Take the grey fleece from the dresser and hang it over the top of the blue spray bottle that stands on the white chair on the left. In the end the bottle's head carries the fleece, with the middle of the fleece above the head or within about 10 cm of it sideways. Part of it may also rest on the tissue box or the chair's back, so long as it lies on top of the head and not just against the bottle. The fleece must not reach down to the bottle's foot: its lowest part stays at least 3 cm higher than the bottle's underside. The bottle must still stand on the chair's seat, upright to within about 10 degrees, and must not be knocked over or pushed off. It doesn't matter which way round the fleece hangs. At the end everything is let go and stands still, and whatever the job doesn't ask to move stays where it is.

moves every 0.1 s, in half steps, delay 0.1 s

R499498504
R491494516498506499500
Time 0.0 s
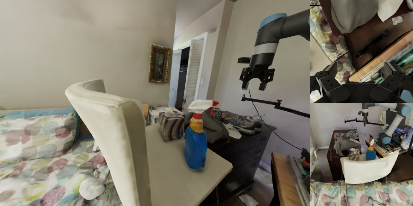C515 R625510372501600497600499505085

R482488536495512496500
R472484559491520494500
R460484578488524492500
R451488596488528491500
R441496610487532488500
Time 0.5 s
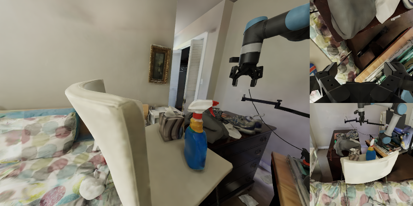C515 R619506383504600492600495493085

R431508624486536484500
R422524632484540483500
R417544639484542481500
R413564638485542479500
R409586635486542475500
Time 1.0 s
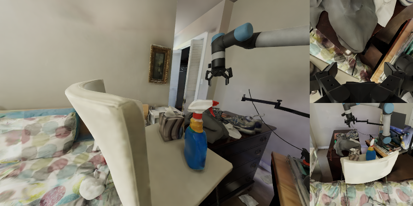C515 R603510412512597479592481465085

R410604627486540474500
R413620615489540472500
R416634602491538473500
R425638585493534473500
R433640571492530475500
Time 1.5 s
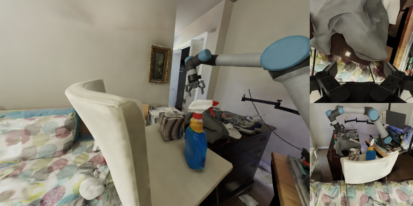C515 R583534440522591466571461441085

R444634555492528475500
R452624541494524478500
R464604527496520482500
R473582515497514487500
R484554506498508491500
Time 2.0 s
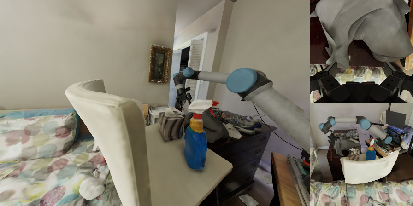C515 R572561451529586457551449431085

R491526502
R498510499
R499504498
R501506496
R501506496
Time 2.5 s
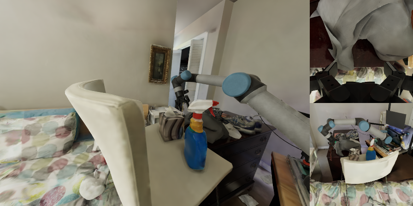C515 R570565452530585457548447430085

R501504498
hold
hold
R495512503500504500460
R488522507502510501460
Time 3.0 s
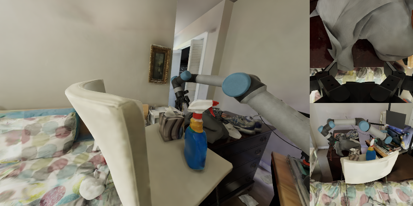C515 R570566452530585456548447430084

R483528510504514501460
R484528512504514501475
R486528513501512502490
R486530513501512502500
R486530513501514502500
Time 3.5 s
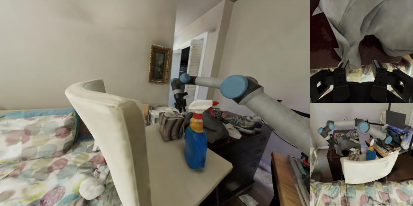C515 R567571453525586455542449425043

R486530513504514501500
R488530515502514501500
R488528513504514501500
R486530513502514501500
R486530513502514501500
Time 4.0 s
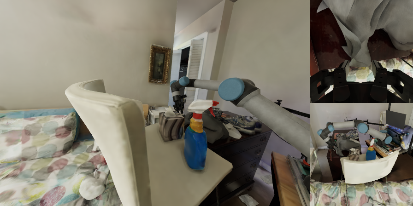C515 R563578456520587455534451420043

R486526515501514502500
R488526513503514503500
R488528513503514503500
R495526505502508501500
R501526496
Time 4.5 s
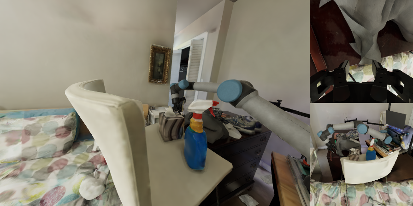C515 R560584458514588455527453416043

R507526489
R505522489
R504510495502500501460
R501500498502500501460
R500494500502500501460
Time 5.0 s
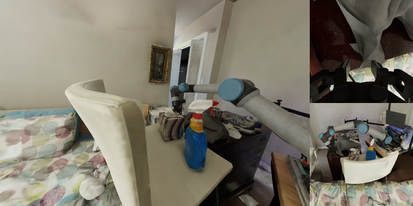C515 R560590456515588455526452416033

R502488499502500501475
R502488501501500502488
R502486499
R499490502
R501490502
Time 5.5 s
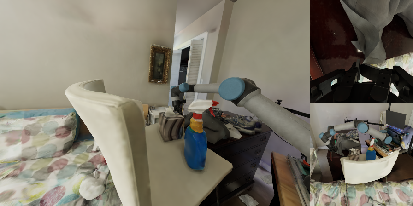C515 R561590455514588455527453416002

R501490502
R501492502
R499492502
R499494502
R502484499
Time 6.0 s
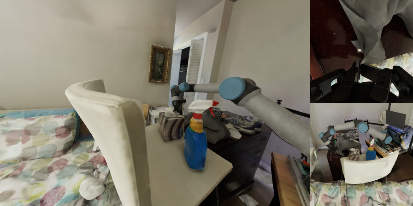C515 R561589456514588455527453416002

R505474497
R508466494
R508466494
R505474495
R505474495
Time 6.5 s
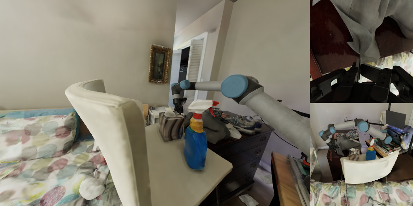C515 R562583454514588455527453416002

R505474495
R508466494
R507466496
R507474496
R504486499
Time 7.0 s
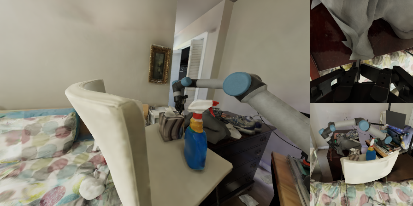C515 R563577453514588455527453416002

R502496501
hold
hold
hold
hold
R498508506497500497536
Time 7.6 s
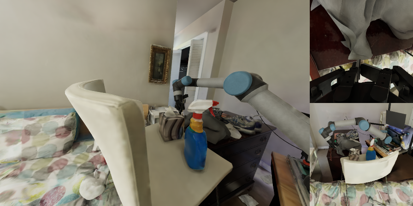C515 R563576453514588455527453416002

R495514509493500496536
R495516511492500498535
R496520505494500498522
R499522504496500499510
R499524504
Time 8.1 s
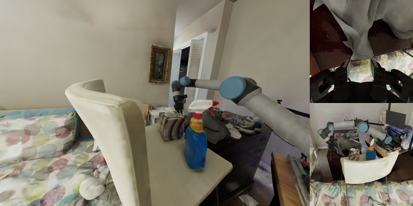C515 R562577455515587452526450417038

R499522504496500499500
R499522504494500498500
R499522504
R498520501
R498518501496500499500
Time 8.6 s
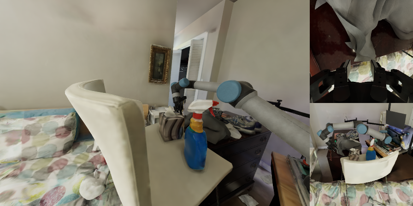C515 R562580456516585450526448419038

R498518501
R499518502
R500516500
R500516500
R500516500496500499500
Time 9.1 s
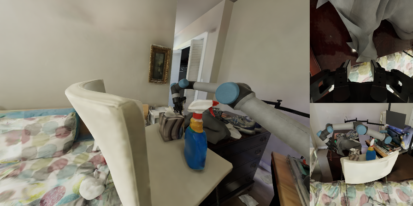C515 R562582456516585449526447419038

R498516499
R498516499
R498516499
R500516500
R500516500496500499500
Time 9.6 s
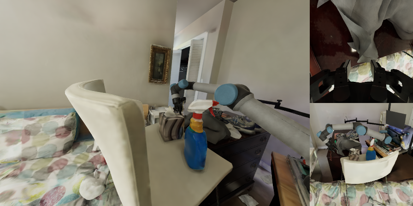C515 R562583457516584448526446420038

R500516500
R498516501
R498516499
R498516499
R500514500496502499500
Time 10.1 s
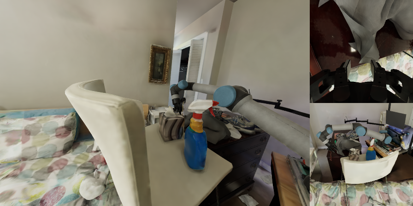C515 R562584457516584448526445420038

R500510500
R498510499
R499510498
R499508498
R499506498
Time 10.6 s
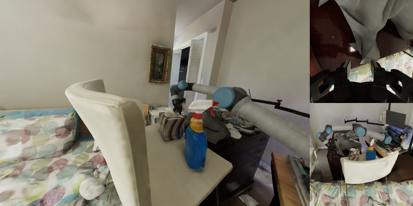C515 R562585457516583446525444421038

hold
hold
hold
hold
hold
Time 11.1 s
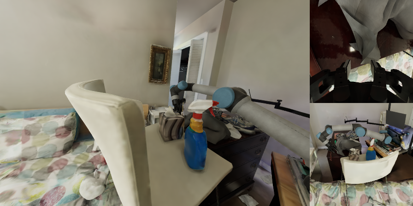C515 R562586457516583446525444421038

hold
hold
hold
hold
hold
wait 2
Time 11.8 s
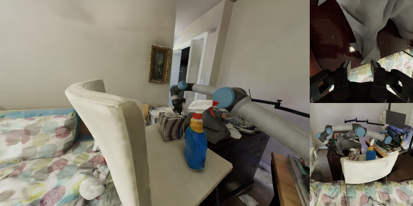C515 R562586457516583446525444421038

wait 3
R502504499501502496500
R503506497504506495500
R504508495504508495500
R504502495503508497500
R503498497501506496500
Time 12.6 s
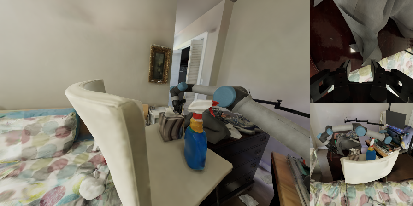C515 R562588456517583446520444420038

R502494499503506497500
R502494501503504497500
R502496499502504499500
R502494499502504499500
R502496499502504499500
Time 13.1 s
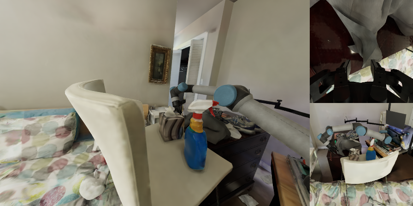C515 R563589455517582446516443419038

R502494501
R501494502502504499500
R502496501
R502496501503506497500
R502496501
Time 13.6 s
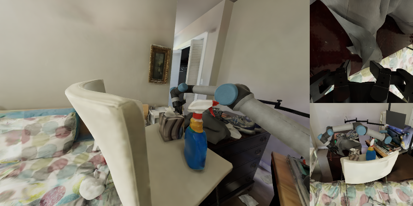C515 R563590454517582446512444418038

R501494502503504497500
R502494501502504499500
R502494501
R502496501502504499500
R501492504
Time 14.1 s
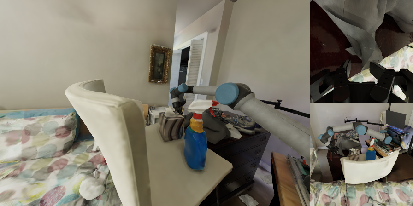C515 R563591453517582446508444418038

R501490504
R501490504
R501492502
R501492502
R501494502
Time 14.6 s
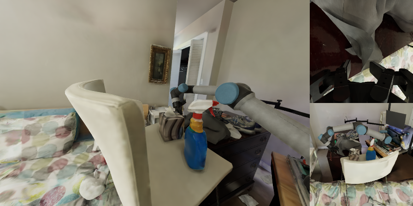C515 R563591454517582446507444417038

R501496502
hold
hold
hold
hold
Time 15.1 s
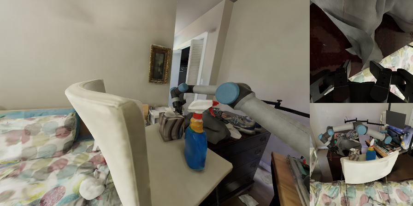C515 R563590454517583446508445417038

hold
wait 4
R496490501
R489478501
R489478501
R492494498
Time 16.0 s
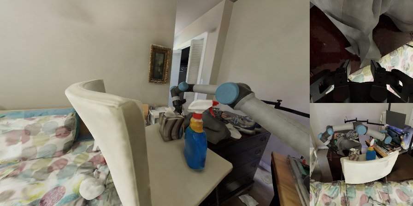C515 R563587454517583447508445417038

R497506497
R497510497
R497510497
R497510497
R497510497
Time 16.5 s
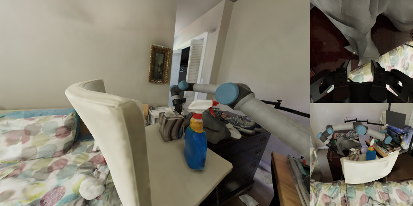C515 R563586455517583447508445417038

R497508497
R497506497
R499504498
hold
hold
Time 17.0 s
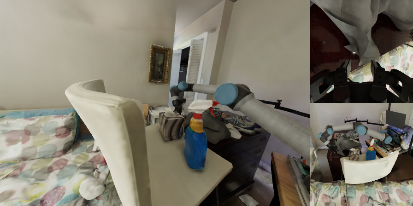C515 R562587454517583446507445417038

hold
hold
hold
R500500500500500500462
R500500500500500500462
R500500500500500500464
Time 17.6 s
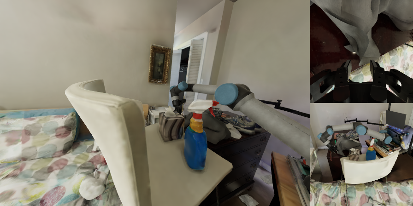C515 R562587454517583446507445417028

R500500500500500500479
R500500500500500500488
R500500500500500500487
R500500500500500500487
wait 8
R502488499501498502490
R505476495503496503490
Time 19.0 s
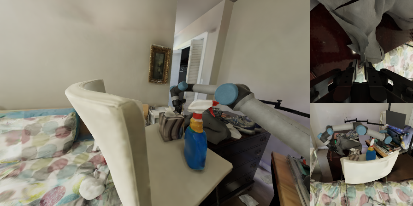C515 R562587454517583446508445417013

R506466493505496505490
R508462494505496504490
R508462494505496504490
R509462496505496504490
R507460496505496505490
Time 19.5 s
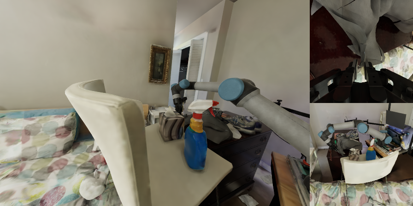C515 R564582452517584449511447416013

R507458496505496505490
R510456494505496505490
R509458496505496504491
R506470500503498503491
R505482504502500501491
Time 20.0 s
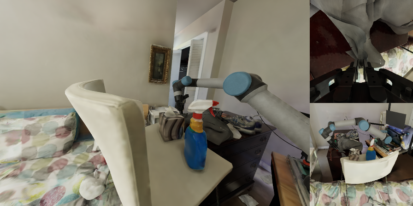C515 R565575451515586452516449415009

R503488503
R503488503
R503490503
R503492503
R501494502
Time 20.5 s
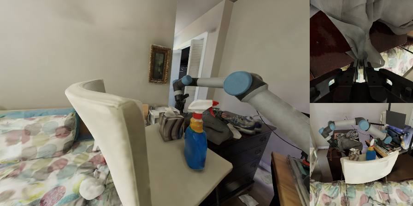C515 R565574451515586452516450415009

R501496502
R502496501
hold
R506482500500502500491
R526440497502510501491
R556380486501520502491
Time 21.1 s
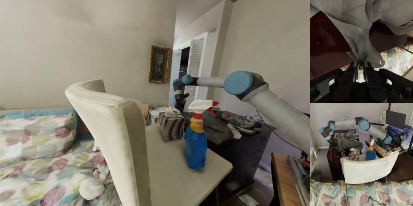C515 R566572451515586452515450415009

R585324471503530503491
R607288450503538503491
R622270425503544503491
R630268396503548503491
R627280375503548505491
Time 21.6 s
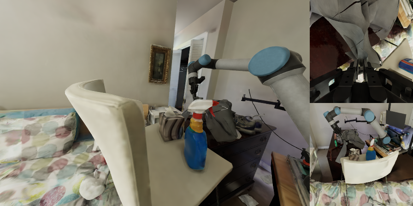C515 R587530441500588452493452413009

R619306360503546505491
R600338359501542504491
R579374368501538502491
R556412393501530502491
R533450430501518502491
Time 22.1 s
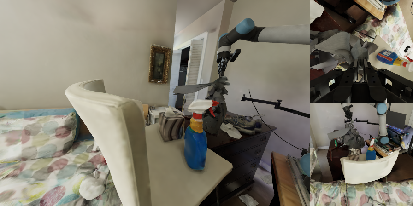C515 R611491411483588457466453418009

R515480469499508502491
R502498492
hold
hold
hold
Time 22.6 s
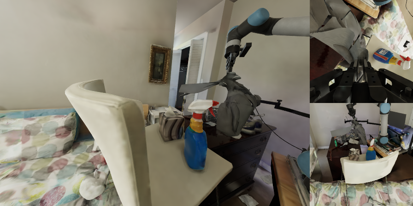C515 R614487405479588458462453420009

hold
hold
hold
hold
hold
